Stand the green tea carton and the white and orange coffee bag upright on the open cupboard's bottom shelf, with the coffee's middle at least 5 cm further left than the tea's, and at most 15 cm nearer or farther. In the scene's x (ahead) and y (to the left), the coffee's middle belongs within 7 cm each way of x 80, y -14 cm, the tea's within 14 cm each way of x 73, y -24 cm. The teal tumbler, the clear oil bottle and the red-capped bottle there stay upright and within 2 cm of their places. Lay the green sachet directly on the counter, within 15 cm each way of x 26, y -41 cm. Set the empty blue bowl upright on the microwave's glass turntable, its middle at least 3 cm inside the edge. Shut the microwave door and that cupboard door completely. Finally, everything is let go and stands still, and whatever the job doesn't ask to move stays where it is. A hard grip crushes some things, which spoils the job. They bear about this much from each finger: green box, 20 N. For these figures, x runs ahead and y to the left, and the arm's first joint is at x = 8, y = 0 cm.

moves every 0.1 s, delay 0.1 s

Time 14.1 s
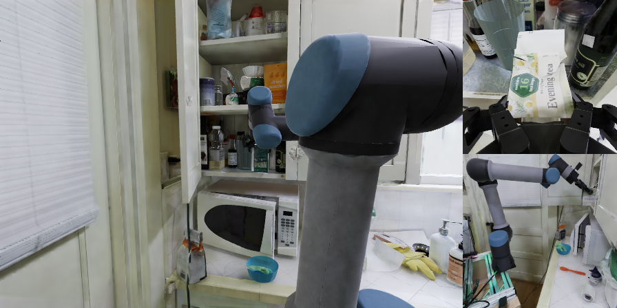C506 R530522486510565576599499487062

R509503540
R508502536
R508502536
R507504529
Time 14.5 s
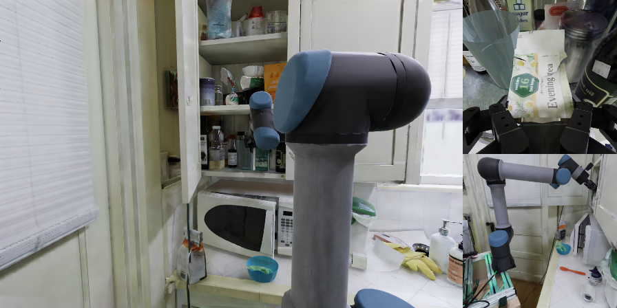C506 R533523500510565575599499487062

R506505523
R504507513
R502508508
R501505502
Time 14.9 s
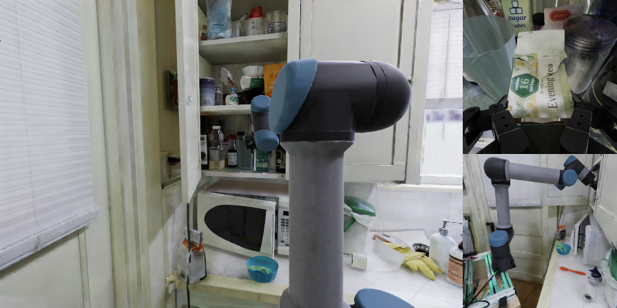C506 R534526507510565576599499487062

R501503501
R501502501
R501501501
R502501500
R502501500
R501501500
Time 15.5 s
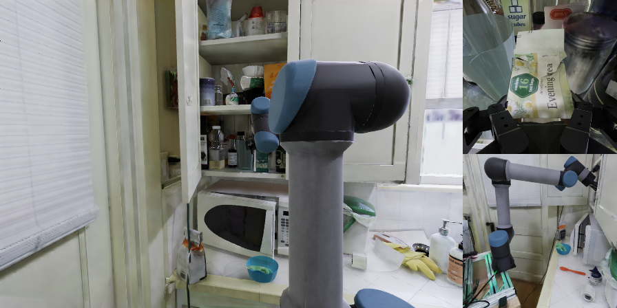C506 R535526507510564576599500487062

hold
hold
R500501500500500500516
R500501500500500500516
R500500500500500500515
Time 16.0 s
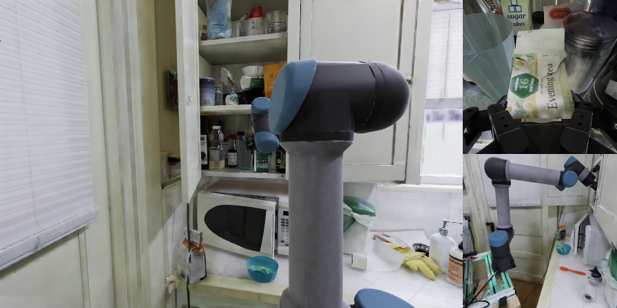C506 R535526507510565576599499487070

hold
R498497489
R496493477
R492489461
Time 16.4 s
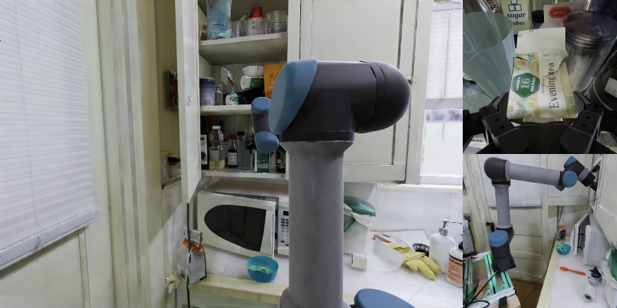C506 R534526506511565576599499487078

R489487454
R483490447501498500500
R480493445502497500500
R472500439503494500500
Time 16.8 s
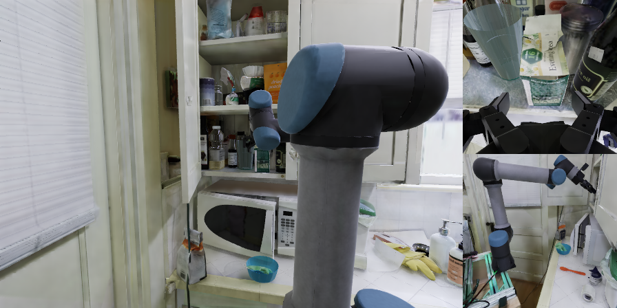C506 R530523490510564576599499488078

R467505436503493500500
R466518440502493500500
R470528447502495500500
R476546459502497500482
